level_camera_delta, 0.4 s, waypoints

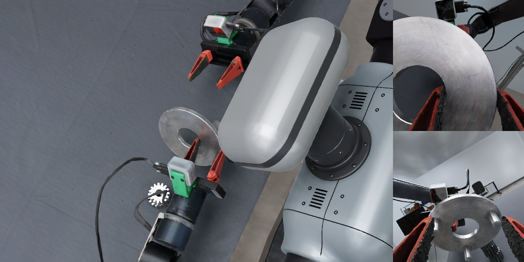R 23 1048 364, -55 -32 -77, -79 50 36, 58. L 26 1061 236, 39 6 92, 87 -35 -34, 45. Camera 1242, 0 97 24, 100 0 0

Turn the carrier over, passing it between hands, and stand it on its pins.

R521507551502502499499 L497551533453520550455
